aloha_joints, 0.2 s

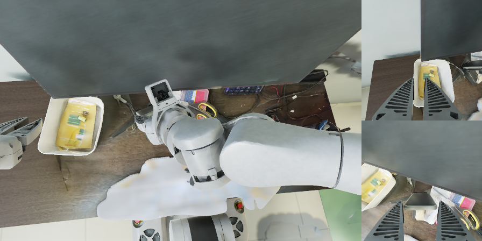R joints 36 -2 -121 -81 155 -16 -45, 606 143 170, 48 17 -86, 35 -94 1, 85. L joints -78 83 162 -100 -95 39 1, 588 438 205, 57 -12 -81, -19 -98 1, 25. Camera 398 158 772, 28 -14 -95, -11 -99 11
[-1.367, 1.446, 2.830, -1.741, -1.659, 0.684, 0.021, 0.21, 0.621, -0.033, -2.117, -1.407, 2.708, -0.286, -0.788, 0.71]

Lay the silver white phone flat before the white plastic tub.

[-1.367, 1.446, 2.830, -1.741, -1.659, 0.684, 0.021, 0.22, 0.648, -0.008, -2.079, -1.409, 2.751, -0.288, -0.830, 0.37]
